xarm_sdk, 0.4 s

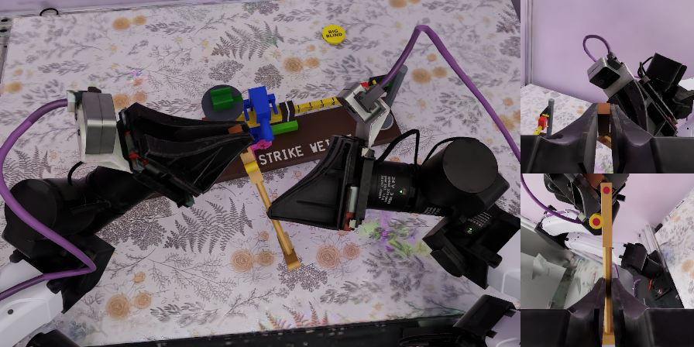R 149 -13 301, 14 98 12, 57 2 -82, 8. L 208 30 368, 31 -85 42, -95 -25 20, 10. Camera -47 19 813, 42 -2 -91, -7 -100 -1
right.set_servo_cartesian([148.7, -12.9, 301.3, -81.8, -33.8, -12.7])
right.set_gripper_position(75)
left.set_servo_cartesian([208.1, 29.8, 368.0, 25.6, -62.0, 81.7])
left.set_gripper_position(94)

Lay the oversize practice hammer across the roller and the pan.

right.set_servo_cartesian([148.3, -12.2, 299.1, -82.6, -33.5, -11.7])
right.set_gripper_position(0)
left.set_servo_cartesian([195.0, 27.3, 363.6, -28.0, -61.3, 134.7])
left.set_gripper_position(0)
